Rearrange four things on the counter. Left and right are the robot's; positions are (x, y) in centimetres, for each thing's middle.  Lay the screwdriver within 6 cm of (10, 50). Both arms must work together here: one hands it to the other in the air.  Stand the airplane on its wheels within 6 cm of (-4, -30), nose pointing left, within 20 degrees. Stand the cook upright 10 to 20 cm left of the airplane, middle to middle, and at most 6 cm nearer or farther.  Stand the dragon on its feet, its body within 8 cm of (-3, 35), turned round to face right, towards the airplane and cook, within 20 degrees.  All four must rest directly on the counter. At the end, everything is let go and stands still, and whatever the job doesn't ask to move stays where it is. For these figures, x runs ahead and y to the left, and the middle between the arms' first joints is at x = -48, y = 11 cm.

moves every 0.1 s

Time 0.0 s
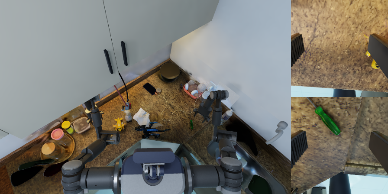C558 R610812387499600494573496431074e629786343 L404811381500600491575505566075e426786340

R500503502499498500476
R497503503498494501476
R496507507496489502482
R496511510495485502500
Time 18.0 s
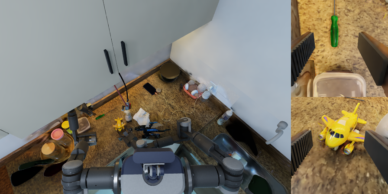C558 R449828374448552567574490566064e571775343 L393810404527594518556500417054e385787334

R486517522e500516487
R490519520
R491514515
R492508510
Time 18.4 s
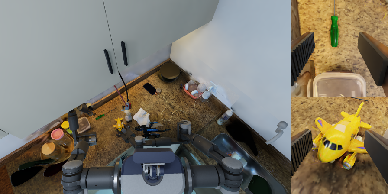C558 R445834382448552567574489566064e570780339 L393810404527594519556500417054e385787334

R495508507
R497504503
R500502500
hold
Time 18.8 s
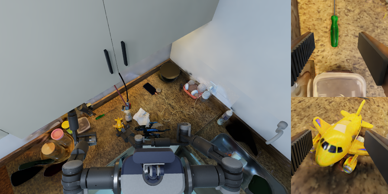C558 R444836383448553567575490566064e569782337 L393810404527594519556500417054e385787334

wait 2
R499500500500499500495
R500500500500499500495
R501500500501500500495
R500500500500500500492
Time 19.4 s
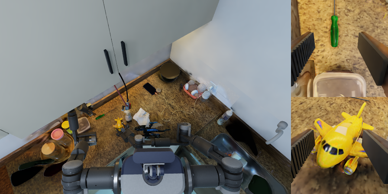C558 R444835383447552567574489566059e569782337 L393810404527594519556500417054e385787334

R499501499500500500492
R500500500500500500492
R500500500500500500492
R500499501500500500492
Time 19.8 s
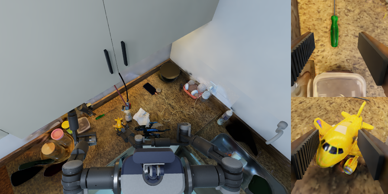C558 R444835383448552567574489566047e569782337 L393810404527594519556500417054e385787334

R500500499500500500492
R500500500500500500492
R500501499500500500492
R500500500500500500495
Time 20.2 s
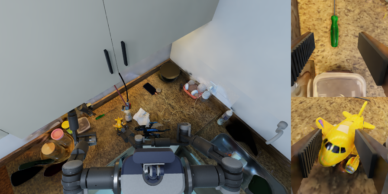C558 R444835383448552567574489566042e569782337 L393810404527594519556500417054e385787334

R500500499500500500495
R500499501500500500506
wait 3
R500494499
R501488497
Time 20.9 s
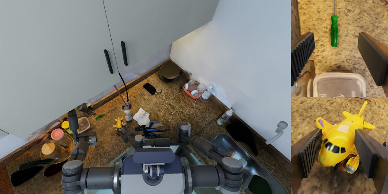C558 R444834382448553567574490566042e569782337 L393810404527594519556500417054e385787334

R501474492500498500500
R502463487499497499500e504499503
R505450483e503498504
R508445478497499500500
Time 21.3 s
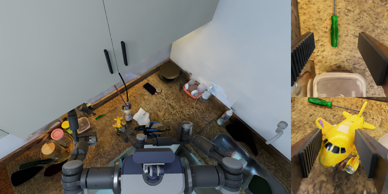C558 R446818375447555564572490568042e570780339 L393810404527594519556500417054e385787334

R514443480498499499500
R521440487499502499500
R534450499499508499500e498487509
R543458510499512499500e500489508
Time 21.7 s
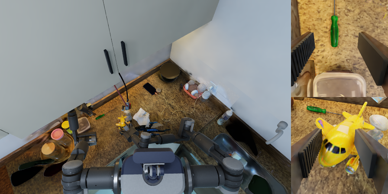C558 R458798372454559566577489563042e570774344 L393810404527594519556500417054e385787334

R548474519500515499500
R549484525501516500500
R551494527501518499500
R554499530501519499500e512492510
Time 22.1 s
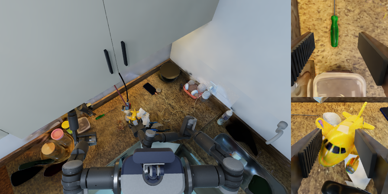C558 R480793383473559576590488541042e572773346 L393810404527594519556500417054e385787334

R556504529501520499500e515493511
R559506530502520498500
R558510525502520499500
R560514523501521499500
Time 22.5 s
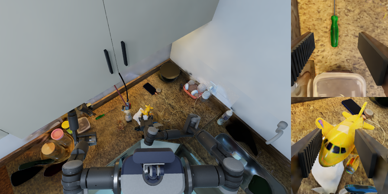C558 R504795395498557582598487512042e578772349 L393810404527594519556500417054e385787334

R561518517501521498500
R562519512501522499500
R562522505500521499500e517506501
R562524501500521499500e519506501
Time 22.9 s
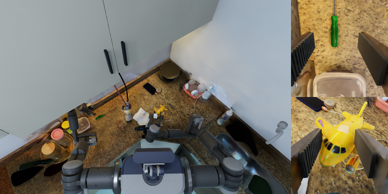C558 R530803400525556579597486480042e585775349 L393810404527594519556500417054e385787334

R562523498501521498500
R561524494500520498500
R561525491500520499500
R562524490501520499500
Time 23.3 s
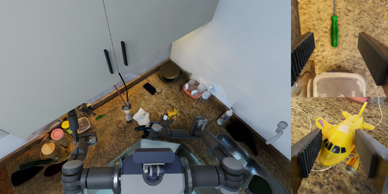C558 R555812398548554569586485452042e593780347 L393810404527594519556500417054e385787334

R562524489501520499500
R563523490501521500500
R563522491501521500500
R563522491501521500500
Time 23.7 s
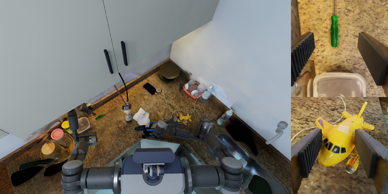C558 R581821394566553553568487428042e603786344 L393810404527594519556500417054e385787334

R554522493502518501500
R545522494501515501500
R527518496500509500500e513504496
R514514498500504499500e507501498
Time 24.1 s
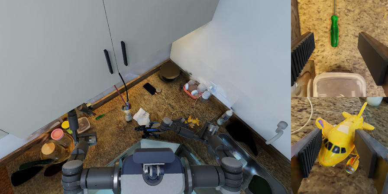C558 R597829393575553541553490416042e611789340 L393810404527594519556500417054e385787334

R506507500
R502502500
hold
hold
R500503500
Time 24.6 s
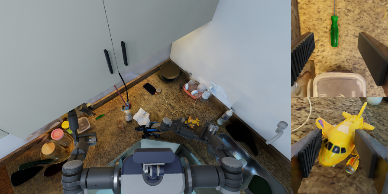C558 R597830393575552541553489416042e611790340 L393810404527594519556500417054e385787334

R500506500
R500509499
R500511499
R500510500
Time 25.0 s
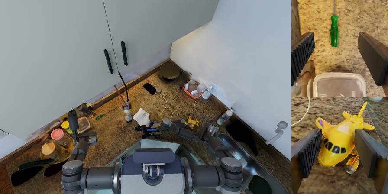C558 R597834393575552540553489416042e611791339 L393810404527594519556500417054e385787334

R500508500
R500504500
hold
hold
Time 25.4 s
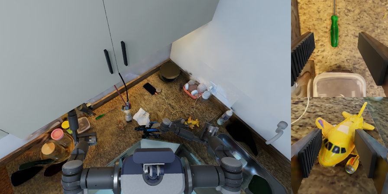C558 R598835393575552540553489416042e611791338 L393810404527594519556500417054e385787334

hold
R500500500500500501533
R500500500500500501533
R500500500500500500526
